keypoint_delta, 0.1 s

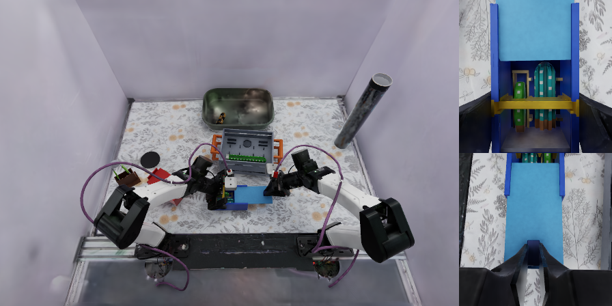R 132 886 383, -86 51 -2, -1 3 100, 14. L -31 929 382, 76 65 -1, 0 -1 -100, 82. Camera 975, -1 84 54, 100 1 0

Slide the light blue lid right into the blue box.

R490504501499499516500497488 L500500500500500521500500478
